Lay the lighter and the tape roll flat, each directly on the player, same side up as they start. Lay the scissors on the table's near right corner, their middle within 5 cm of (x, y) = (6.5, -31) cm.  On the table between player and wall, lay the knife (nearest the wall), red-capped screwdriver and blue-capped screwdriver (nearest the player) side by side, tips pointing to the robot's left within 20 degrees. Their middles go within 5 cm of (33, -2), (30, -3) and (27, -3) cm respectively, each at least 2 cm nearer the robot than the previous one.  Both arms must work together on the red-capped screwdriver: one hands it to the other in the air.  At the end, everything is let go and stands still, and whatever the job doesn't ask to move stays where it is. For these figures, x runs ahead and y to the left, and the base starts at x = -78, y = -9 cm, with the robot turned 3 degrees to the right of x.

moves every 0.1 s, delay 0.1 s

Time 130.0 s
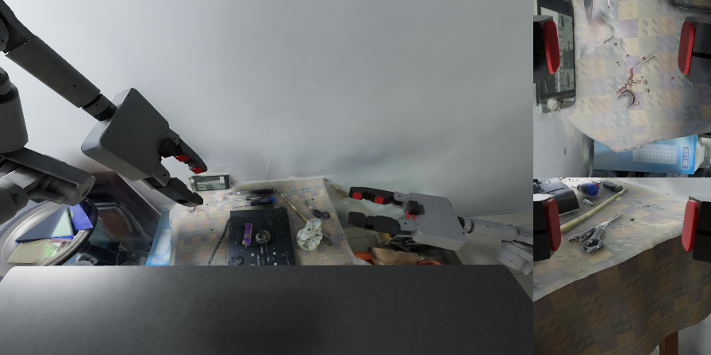C552 R577642331407518532535516592106e663598233 L446616334531595508503507400106e376566309 E500552

R469501492510489502500e488510530
R476500494509491501500e490507524
R483500496507493501500e493504518
R490500497503496501500e496502511
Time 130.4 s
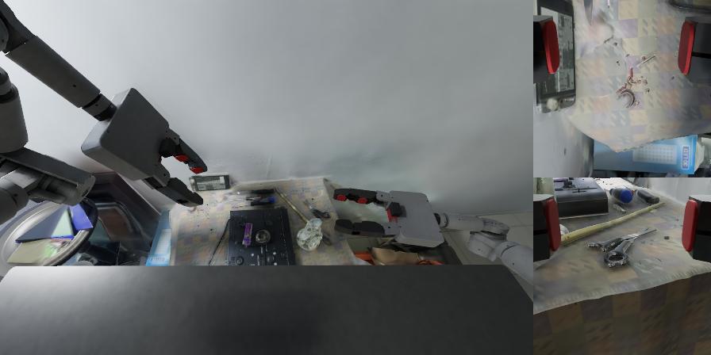C552 R564643327402512518519501598106e658603244 L446616334531595508503507400106e376566309 E500552

R496499499e499501503
hold
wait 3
R499501501501500499462
R498503501501500499462
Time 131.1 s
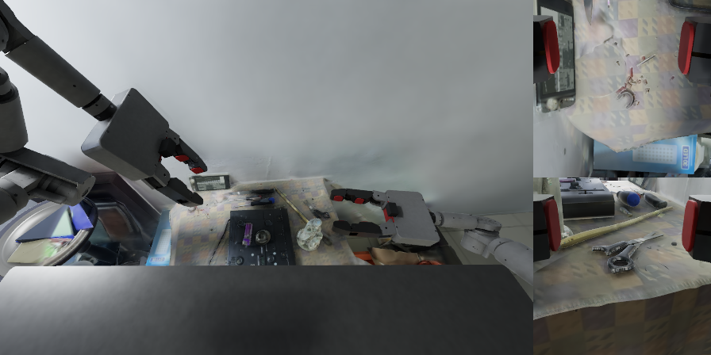C552 R562643327402512517517501599065e657603246 L446616334531595508503507400106e376566309 E500552

R497503500
R496503500500500500507
R494505500
R493506501
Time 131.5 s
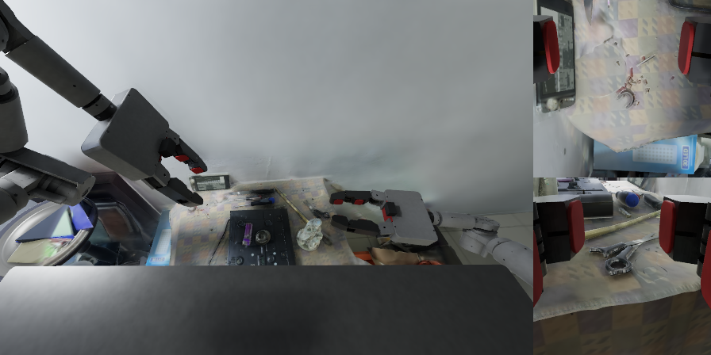C552 R561643327402511517517500598064e657604247 L446616334531595508503507400106e376566309 E500552

R494505501
R495505501500500500507
R495505501
R495504500
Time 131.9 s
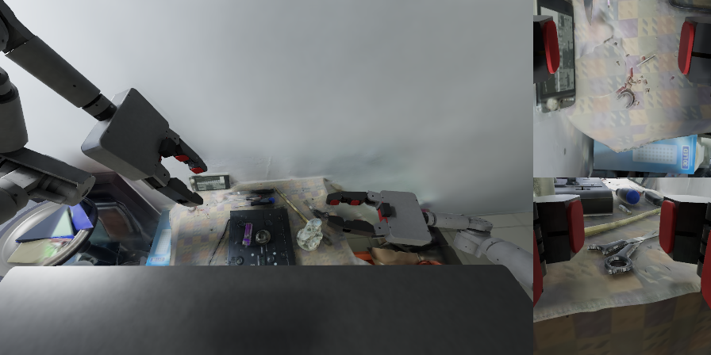C552 R558645328402511517517500599065e655605247 L446616334531595508503507400106e376566309 E500552

R495504500
R496503501500500500507
R497503500
R497503500
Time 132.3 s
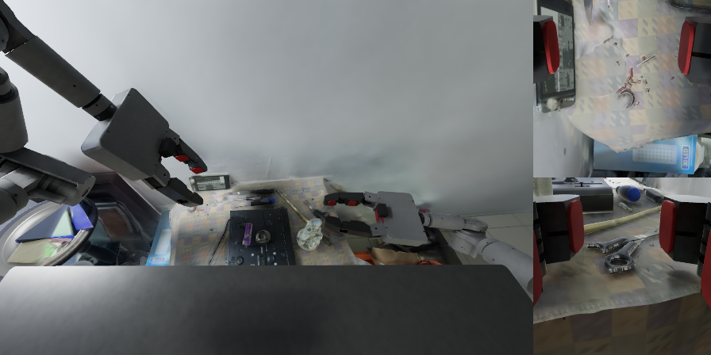C552 R557647328402511517517500599070e654606248 L446616334531595508503507400106e376566309 E500552

R498503500
R499503500500500500506
R499503500500500500506
R498502500
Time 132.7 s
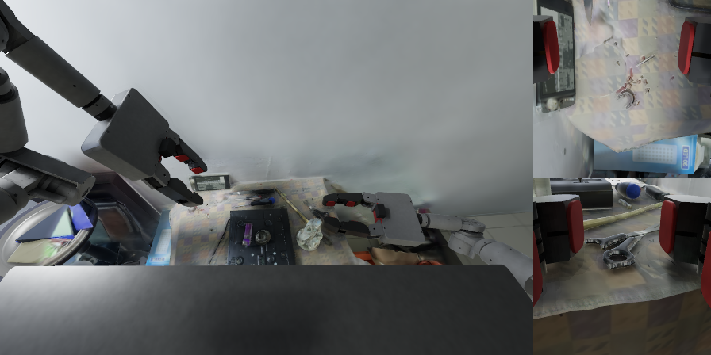C552 R556648328402511517517500598071e654607248 L446616334531595508503507400106e376566309 E500552

R498502500
R499502500500500500505
R499502500500500500507
R499502500
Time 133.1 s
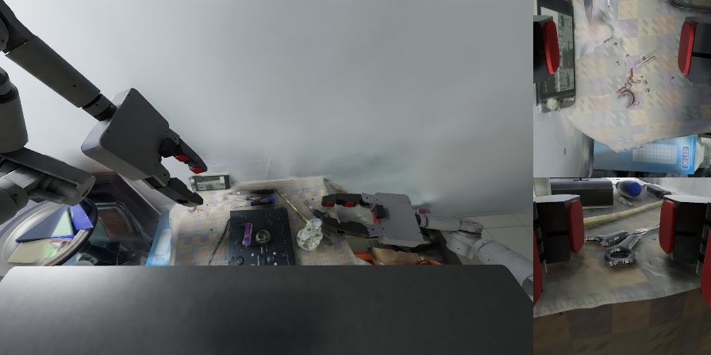C552 R555649328402511517517500598070e653607248 L446616334531595508503507400106e376566309 E500552

R499502500
R500503500500500500505
R500503500500500500507
hold
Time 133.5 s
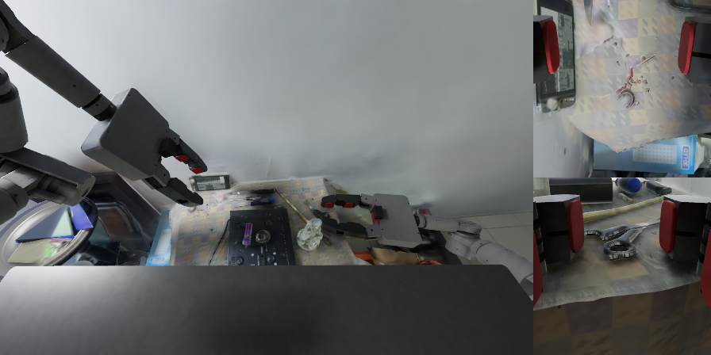C552 R555650328402511517517500598069e653608248 L446616334531595508503507400106e376566309 E500552

R500501500
R500502500500500500506
R500502500
hold
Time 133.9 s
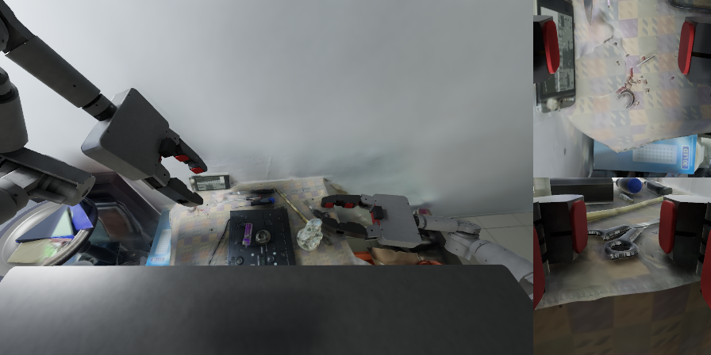C552 R555650328402511517518500598068e653608249 L446616334531595508503507400106e376566309 E500552

hold
hold
hold
hold
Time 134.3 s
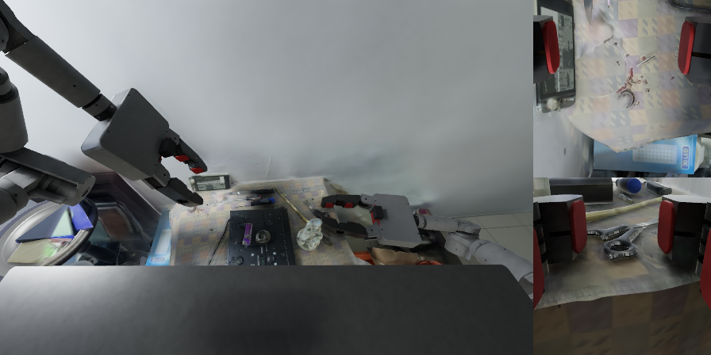C552 R555650328402511517518500598070e652608249 L446616334531595508503507400106e376566309 E500552

hold
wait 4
R500500499500500500495
R499500498500500500495
R499500499500500500496
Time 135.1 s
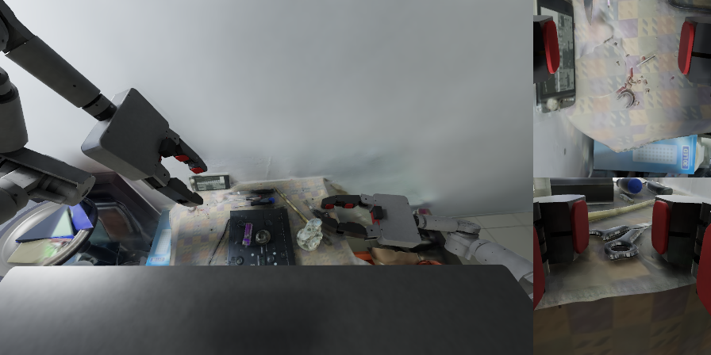C552 R555650328402511517517500598058e652608249 L446616334531595508503507400106e376566309 E500552

R500500499500500500495
R500500499500500500496
R500500500499500500495
R500499501499500500496
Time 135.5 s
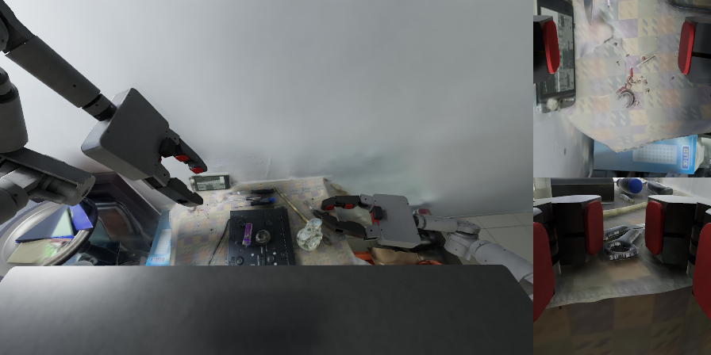C552 R555650328402511517517500598048e652608248 L446616334531595508503507400106e376566309 E500552

R500499499500500500495
R500500499500500500496
R500500500500500500495
R500499501500500500495
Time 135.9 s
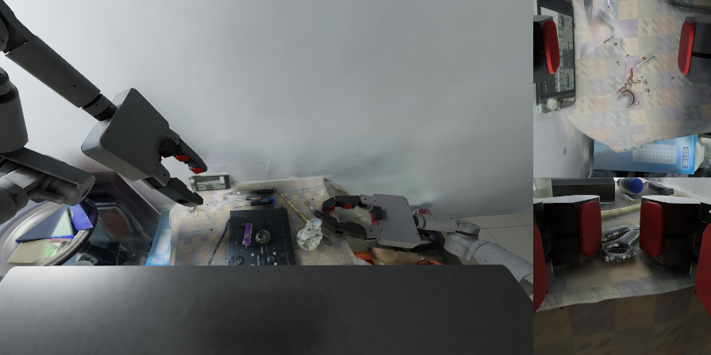C552 R554651327402511517517500599040e652608248 L446616334531595508503507400106e376566309 E500552

R500500500500500500495
R500500500500500500495
R500499500500500500495
R500501501500500500495
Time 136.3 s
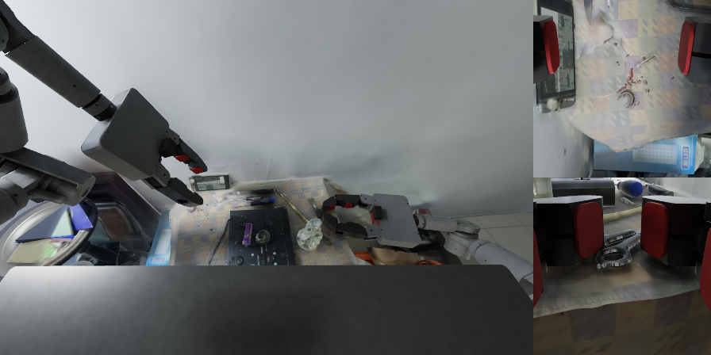C552 R554650328402510517517500599018e652608248 L446616334531595508503507400106e376566309 E500552

hold
hold
hold
hold
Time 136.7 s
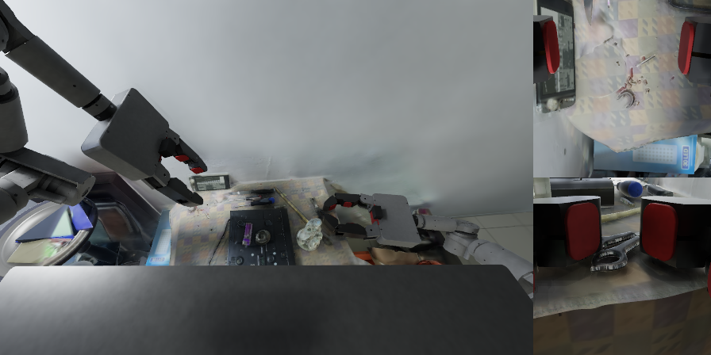C552 R554650328402510517517500599009e652608249 L446616334531595508503507400106e376566309 E500552

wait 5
R500497499
R500493499
R500492499
R501492500
R500492500
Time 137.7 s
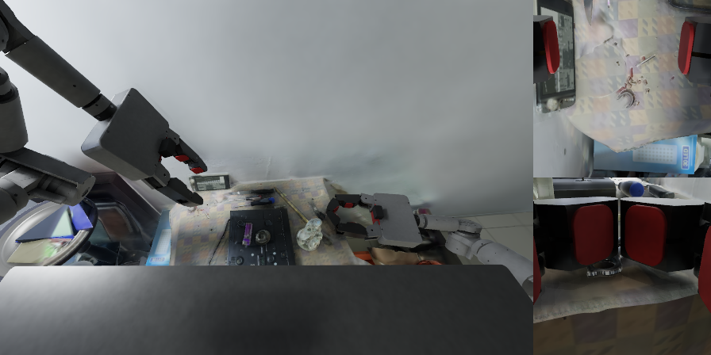C552 R554648327402511516517500599002e654607247 L446616334531595508503507400106e376566309 E500552

R500492500
R500495500
R500498500
hold
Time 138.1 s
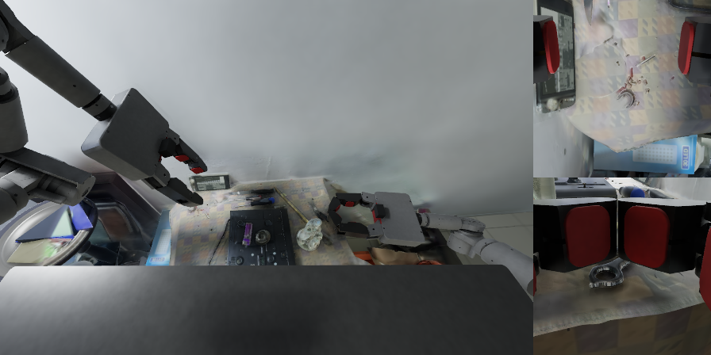C552 R554647327402511517517500599002e655606247 L446616334531595508503507400106e376566309 E500552

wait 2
R501498500500500500540
R502497500500500500540
R504499497500504501529
R505501494501507502516
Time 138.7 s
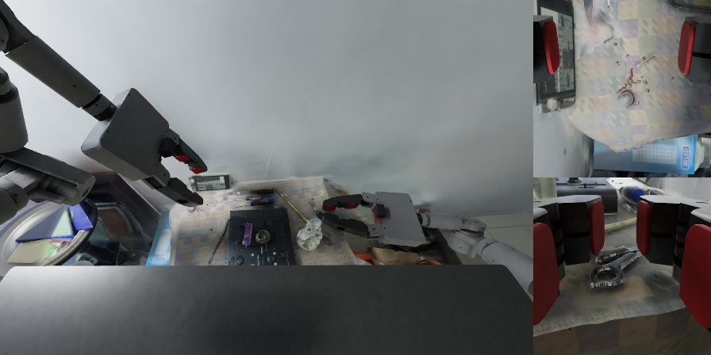C552 R555646327402511519519500598057e655606244 L446616334531595508503507400106e375566309 E500552

R505502493500507502500
R505502494500507502507
R504502495500507502500
R504502495500506502500
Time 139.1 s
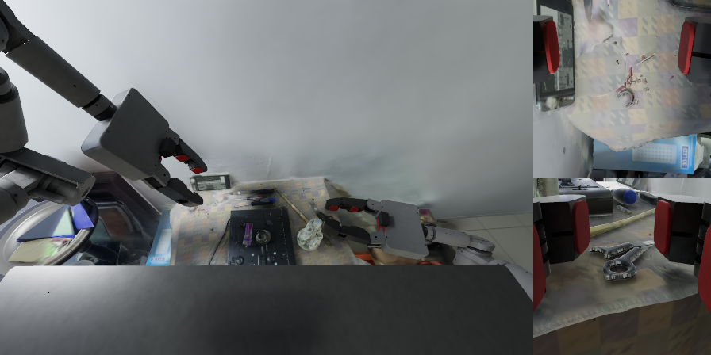C552 R557647324404509528528500596060e656606233 L446616334531595508503507400106e376566309 E500552

R504502495500505502500
R503501497500503501505
R500501499500501500507
R499502501
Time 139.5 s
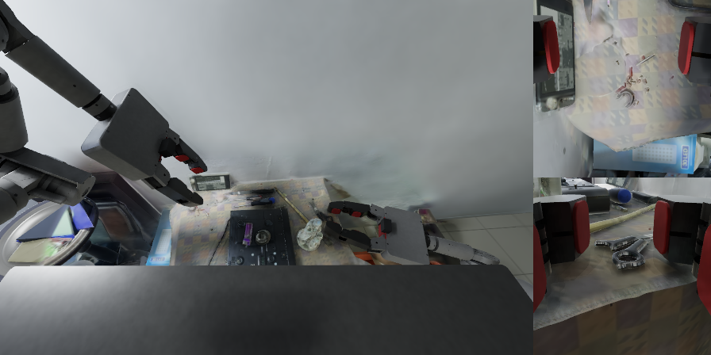C552 R558648323406507534534501594061e656606227 L446616334531595508503507400106e376566309 E500552

R499503501
R499503500
R499502500501500500507
R499502501
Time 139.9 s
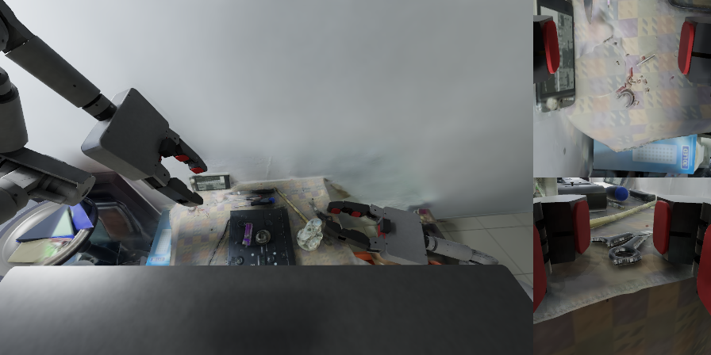C552 R558649323406507534535500594062e655607227 L446616334531595508503507400106e376566309 E500552

hold
R500501500
R500502500500500500506
R499502501500500500506
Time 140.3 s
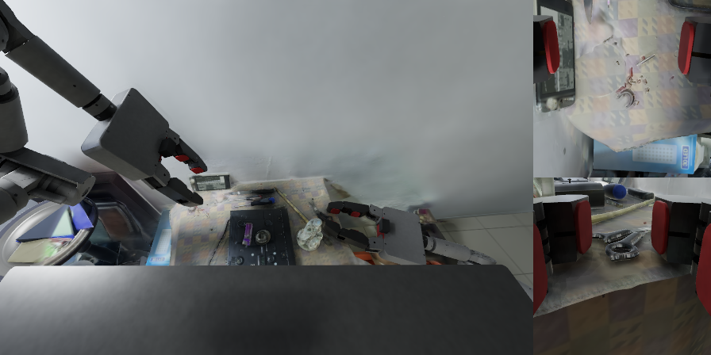C552 R558650324406507535535500594061e655607227 L446616334531595508503507400106e376566309 E500552

R499501500
R500501500
R500502500500500500506
R499501500500500500506
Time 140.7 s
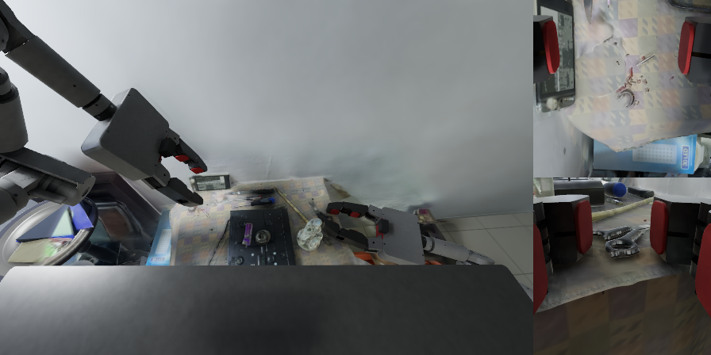C552 R558651324406506534535500594063e654608227 L446616334531595508503507400106e376566309 E500552

R499501501
R500502501
hold
R499500499500500500505
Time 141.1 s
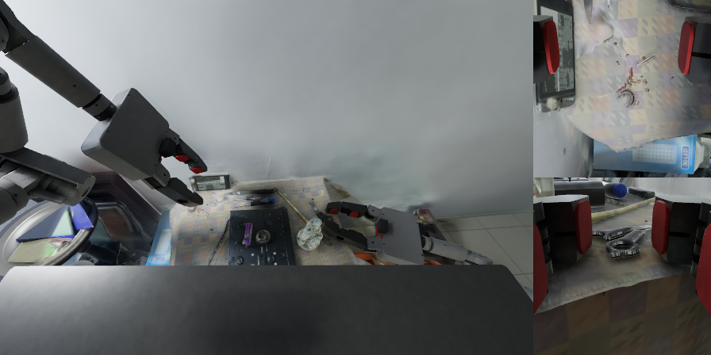C552 R558651324406506534534501594059e654608228 L446616334531595508503507400106e376566309 E500552

hold
hold
hold
hold
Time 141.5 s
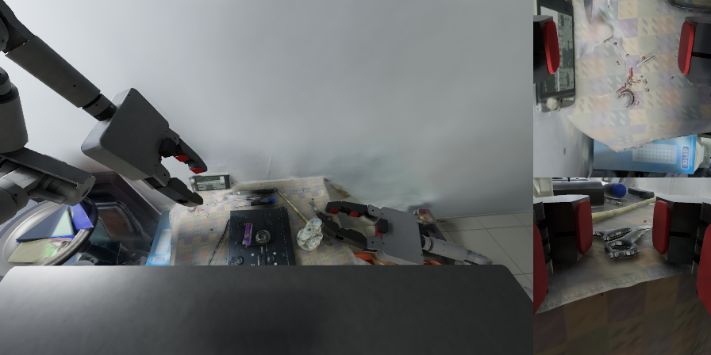C552 R557651324406506534535500594059e654608228 L446616334531595508503507400106e376566309 E500552

hold
hold
hold
hold
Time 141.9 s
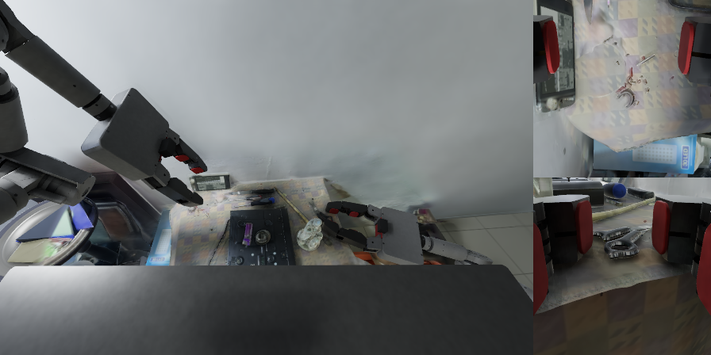C552 R558651324406506535535500594060e654608228 L446616334531595508503507400106e376566309 E500552

hold
hold
hold
R500500500500500500505
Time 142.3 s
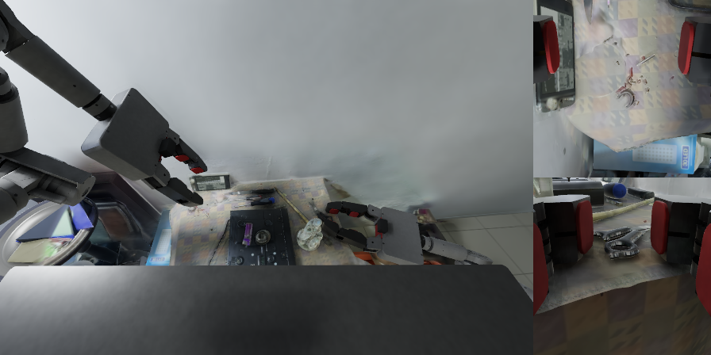C552 R557651324406506535535500594060e654608228 L446616334531595508503507400106e376566309 E500552

hold
hold
hold
hold
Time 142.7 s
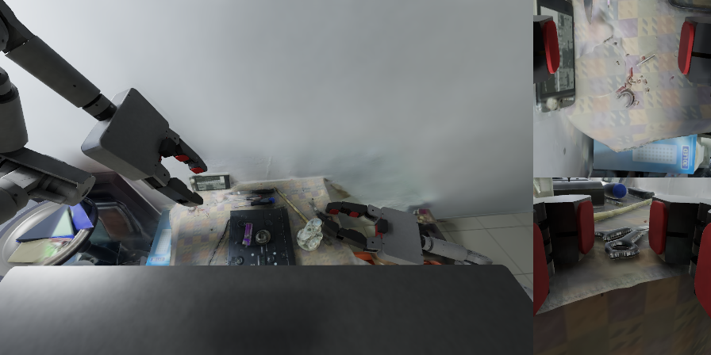C552 R557651324406506534535500594056e654608228 L446616334531595508503507400106e376566309 E500552

R501500500500500500506
hold
hold
hold
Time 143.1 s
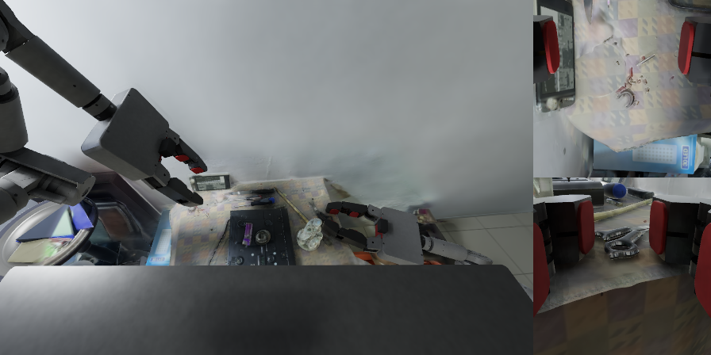C552 R557651324406506534535500594057e654608228 L446616334531595508503507400106e376566309 E500552

R500500500500500500506
hold
hold
R500500500500500500506
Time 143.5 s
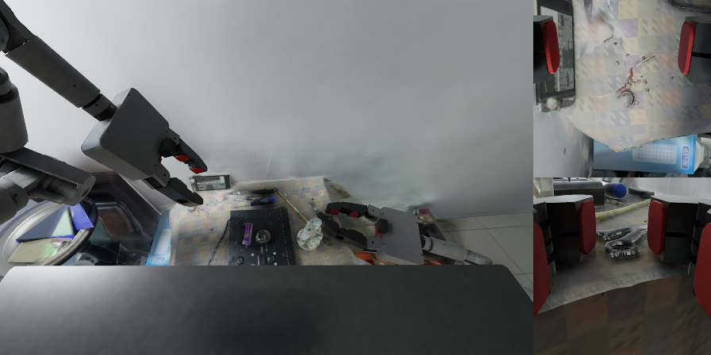C552 R558651324406506534535500594062e654608228 L446616334531595508503507400106e376566309 E500552

hold
hold
hold
R500500500500500500506
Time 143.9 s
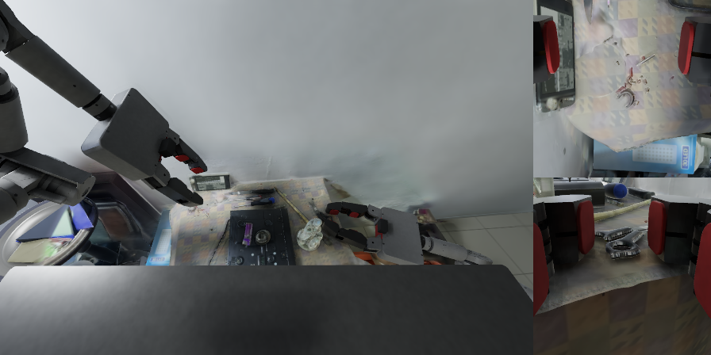C552 R557651324406506534534500594057e654608228 L446616334531595508503507400106e376566309 E500552

hold
hold
hold
hold
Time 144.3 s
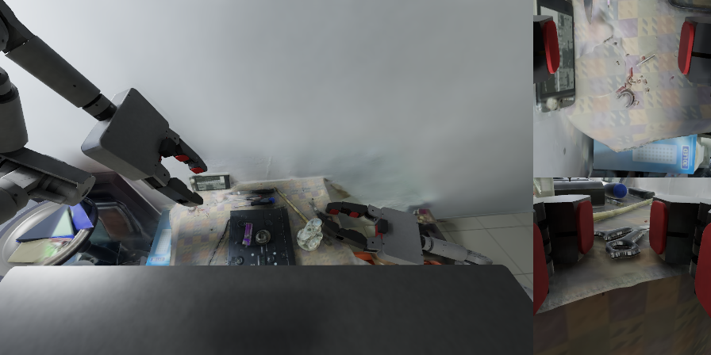C552 R558651324406506534535500594060e654608228 L446616334531595508503507400106e376566309 E500552

hold
hold
hold
hold
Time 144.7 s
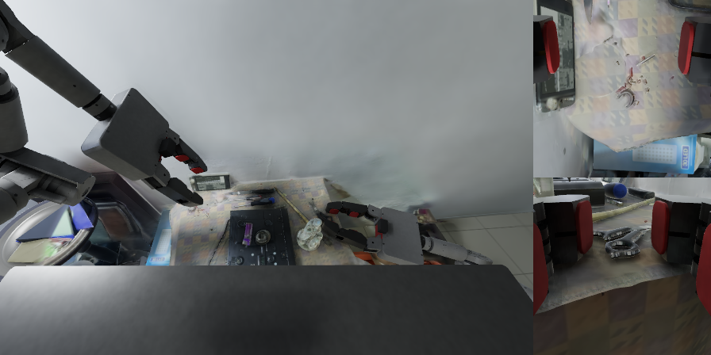C552 R558651324406506534534500594059e654608228 L446616334531595508503507400106e376566309 E500552

hold
hold
hold
hold
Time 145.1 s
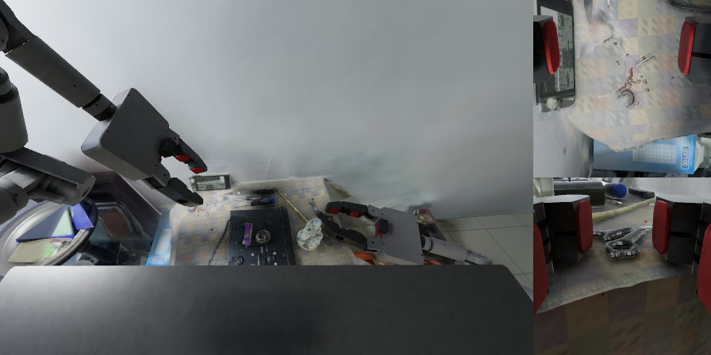C552 R558651324406506534534500594059e654608228 L446616334531595508503507400106e376566309 E500552

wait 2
R500501500
R501502500
R501502500
R501502500
hold
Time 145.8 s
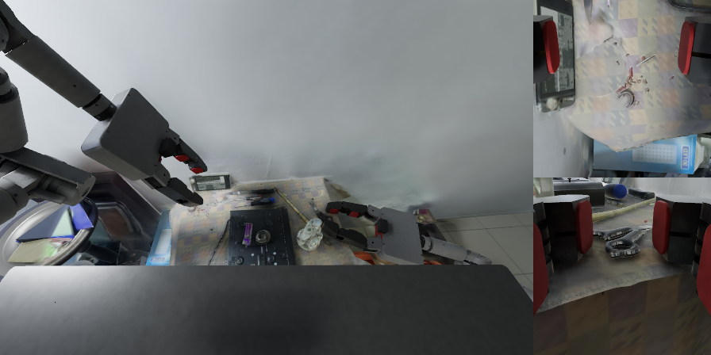C552 R558651324406505534534501594059e653609228 L446616334531595508503507400106e376566309 E500552

hold
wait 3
R500501500501499500495
R500500500501499500495
R500500500500500500494
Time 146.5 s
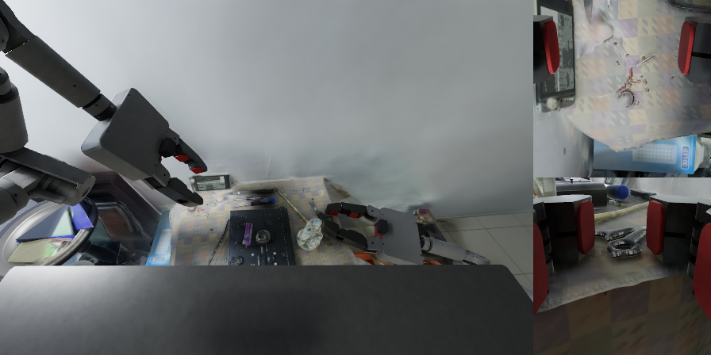C552 R557651324406505533533500594049e653609229 L446616334531595508503507400106e376566309 E500552

R500501500500500500495
hold
hold
R500500500500500500493
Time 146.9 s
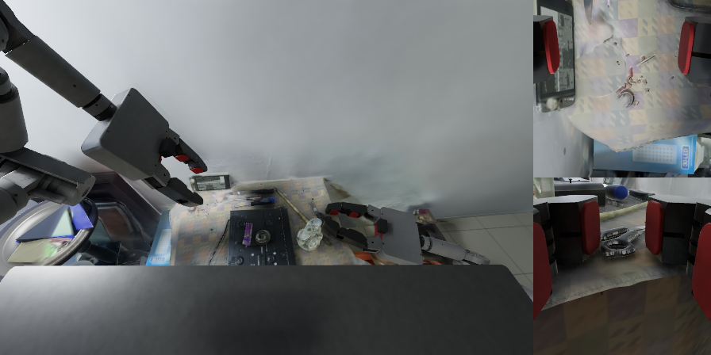C552 R557651324406505534534500594045e653609229 L446616334531595508503507400106e376566309 E500552

R500500500500500500493
R500500500500500500496
hold
R500500500500500500516
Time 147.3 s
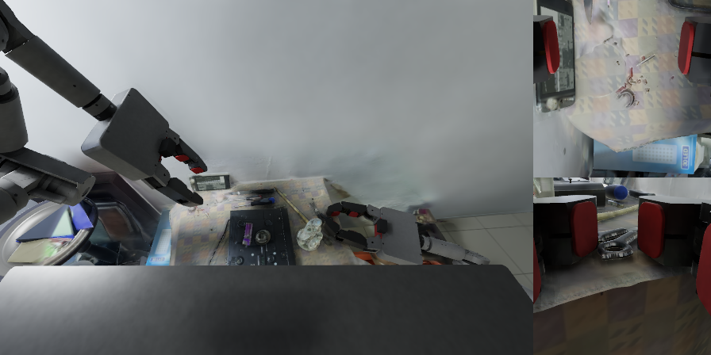C552 R557651324406505534534500594032e653609229 L446616334531595508503507400106e376566309 E500552

R500500500500500500505
hold
hold
R500500500500500500507
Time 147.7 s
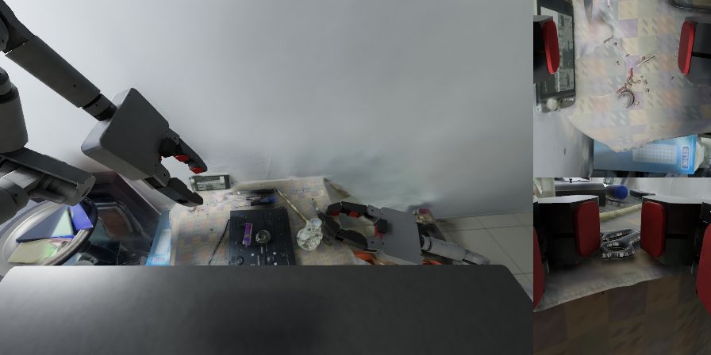C552 R557651324406504534534500594030e653609229 L446616334531595508503507400106e376566309 E500552

hold
hold
R499500501500500500495
R498500501500500499495
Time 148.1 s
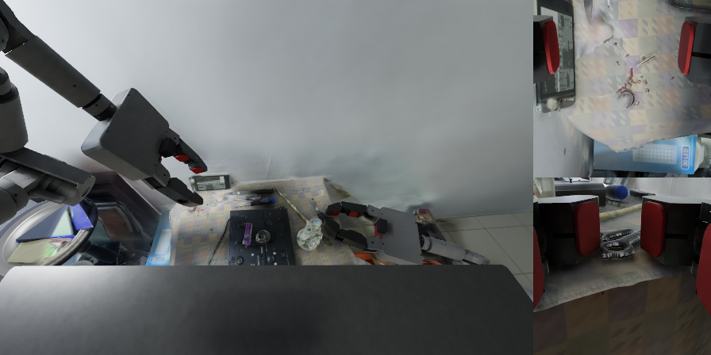C552 R557651324406504534534500594021e653609229 L446616334531595508503507400106e376566309 E500552

R499500501500500499506
R500500500500501500495
hold
R500500500499500500496
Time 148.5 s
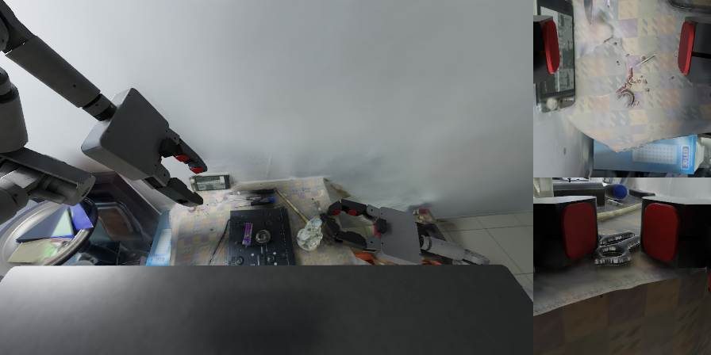C552 R557651324406505534534500594017e653609229 L446616334531595508503507400106e376566309 E500552

R500500500499500500495
hold
hold
hold
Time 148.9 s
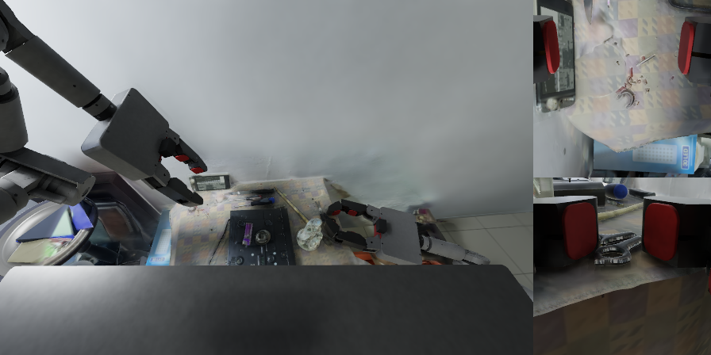C552 R557651324406505534534500594014e653609229 L446616334531595508503507400106e376566309 E500552

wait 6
R501497500
R503495500
R502495500
R500494500
R500494500
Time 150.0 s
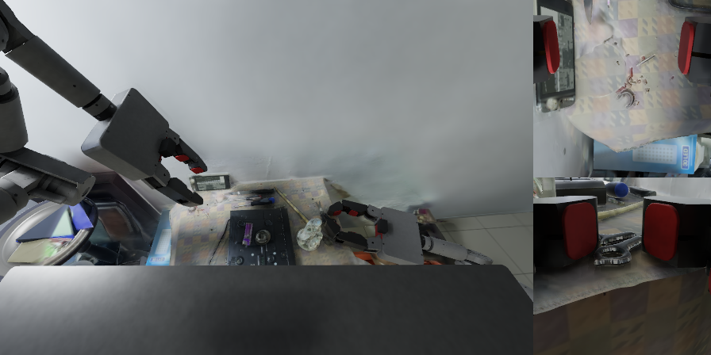C552 R557650323406506534534500594014e654608228 L446616334531595508503507400106e376566309 E500552

R500493500
R500495500
R500498500
hold
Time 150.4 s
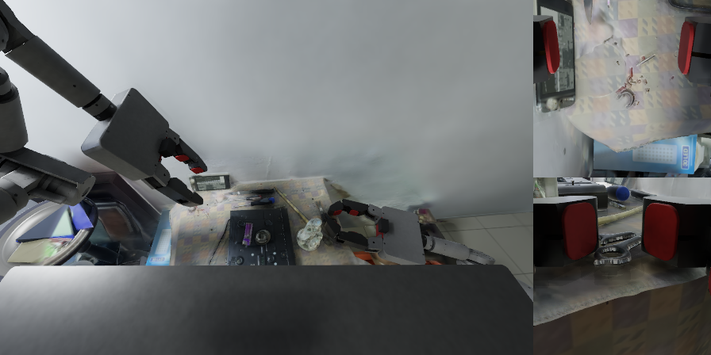C552 R557649323406506534534500594014e655607227 L446616334531595508503507400106e375566309 E500552

R500498500
R500498501
R500498501
hold
R502495495501500501500
R504492491501501501500
R503495494
R504498493
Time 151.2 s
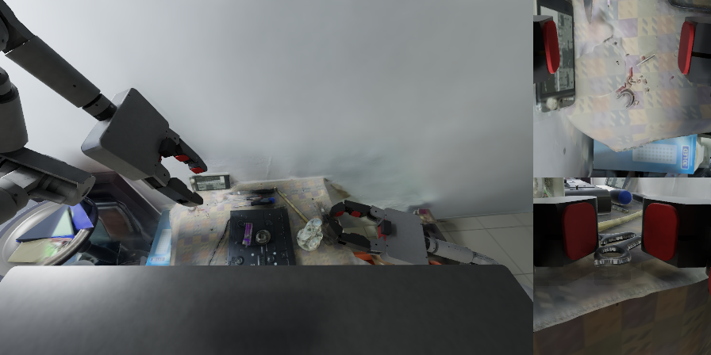C552 R558647321406505534534500594014e656606224 L446616334531595508503507400106e376566309 E500552

R506497490500502500500
R506496488
R504498491500502500500
R504499491
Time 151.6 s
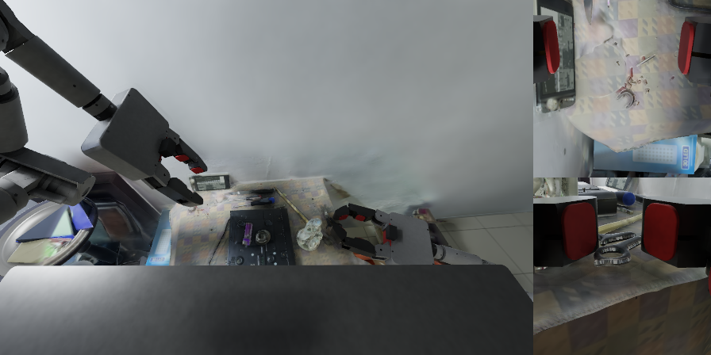C552 R560646317407506536536500593014e657604219 L446616334531595508503507400106e376566309 E500552

R504499488500502500500
R505499487500503500500
R505500487
R504500490499502500500
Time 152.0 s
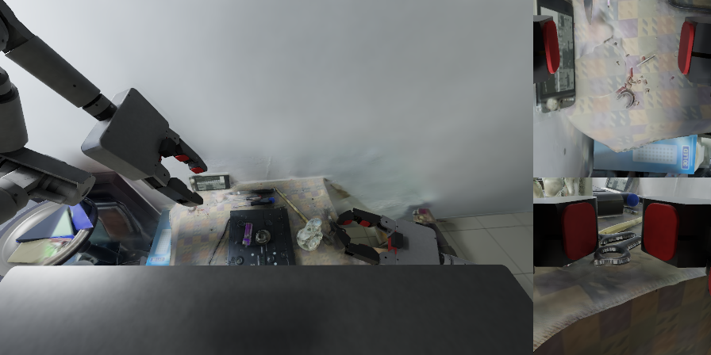C552 R562646312408506540540500592013e657601212 L446616334531595508503507400106e376566309 E500552

R502499489
R501500487500502500500
R500500486500503500500
R501500486
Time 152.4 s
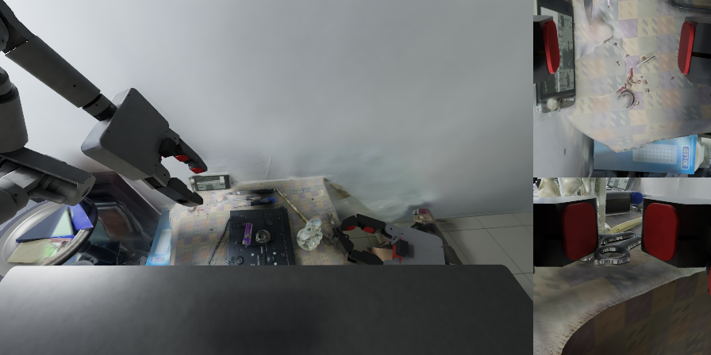C552 R563646307409506542542500591013e657598206 L446616334531595508503507400106e376566309 E500552

R501501488500502500500
R500500488
R500500487500502500500
R500500487500503500500
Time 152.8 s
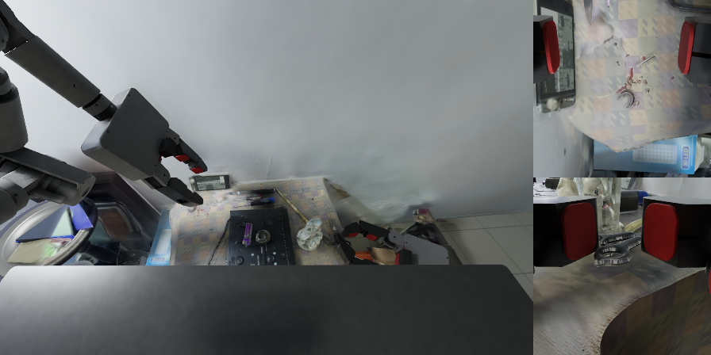C552 R563646301411506545545500589013e655595199 L446616334531595508503507400106e376566309 E500552

R500500487
R500501490500502500500
R500501492
R500501491500502501500
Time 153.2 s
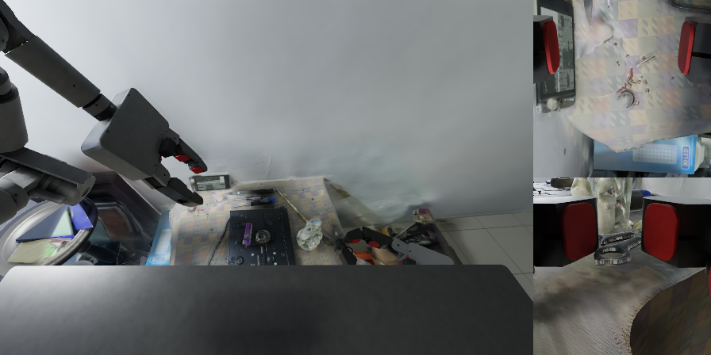C552 R563646296412506547548500588013e654593194 L446616334531595508503507400106e376566309 E500552

R500501492
R500500493
R500501494499501500500
R500501494e490501489
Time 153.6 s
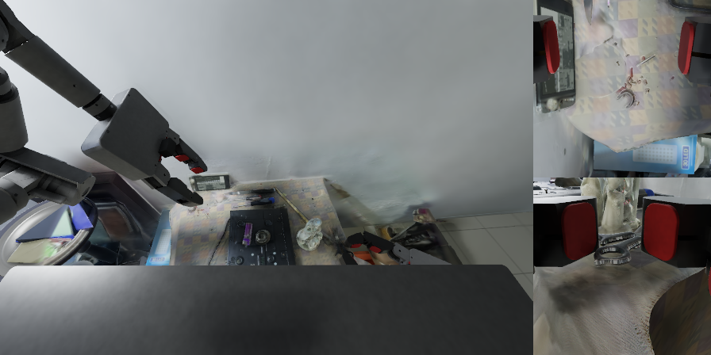C552 R564647293413506549549501587013e652592191 L446616334531595508503507400106e376566309 E500552

R500500495e490503491
R500501497500501500500
R500501496
R500501496
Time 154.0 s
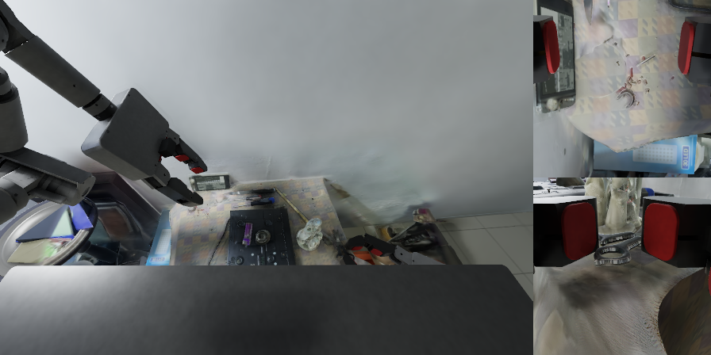C552 R564647292414506551551501586013e649592188 L446616334531595508503507400106e376566309 E500552

R500501497500501500500
R500501497
R500501497e492504495
R500501498e491505495
